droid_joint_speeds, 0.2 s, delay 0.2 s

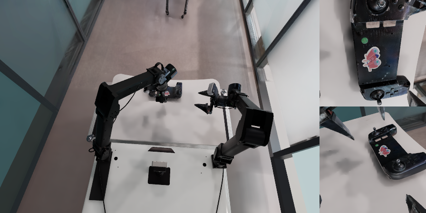R joints -12 85 47 -32 -70 -64, 302 -190 128, 25 90 -35, 94 -32 -14, 86. L joints -44 114 99 -56 -10 -129, 357 4 111, 31 -10 -94, 95 -3 32, 87. Camera -174 5 920, 47 2 -88, 6 -100 1

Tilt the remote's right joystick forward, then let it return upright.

[0.00, 0.00, 0.00, 0.00, 0.00, 0.00, 0.00, 0.00, 0.00, 0.01, 0.00, 0.00, 0.00, 0.00]
